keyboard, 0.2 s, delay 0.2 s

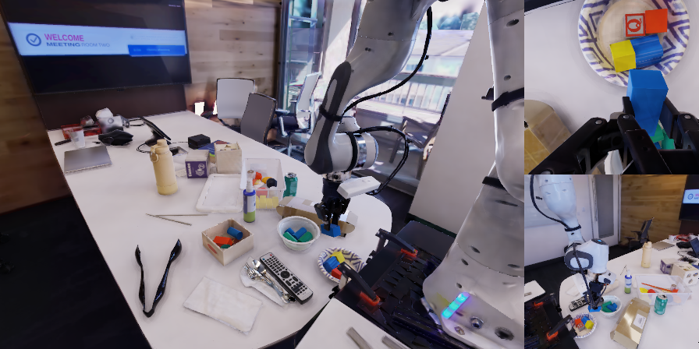R 233 519 657, 4 99 -13, -86 -4 -51, 30. Camera 657, 1 46 89, 100 -2 0

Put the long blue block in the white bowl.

> a18 f4 w21 i4 q1 j2 x30
